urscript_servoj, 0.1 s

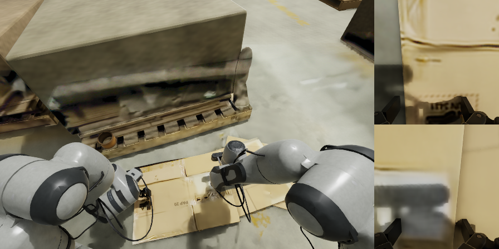R joints 43 22 -7 -137 22 159 2, 406 -95 18, -2 8 -100, 23 -97 -8, 88. L joints -13 7 -2 -166 -54 173 25, 309 346 7, 2 -12 -99, 22 -97 12, 88. Camera -15 7 1012, 64 9 -76, 5 -100 -7
servoj([0.7491, 0.3775, -0.1228, -2.3898, 0.3779, 2.7686, 0.0432]) # right
rq_move(0) # right
servoj([-0.2350, 0.1285, -0.0337, -2.9044, -0.9353, 3.0278, 0.4283]) # left
rq_move(0) # left

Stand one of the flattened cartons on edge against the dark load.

servoj([0.7319, 0.3757, -0.0949, -2.3870, 0.4146, 2.7760, 0.0248]) # right
servoj([-0.2606, 0.1315, -0.0344, -2.8979, -0.9146, 3.0260, 0.3806]) # left
rq_move(1) # left
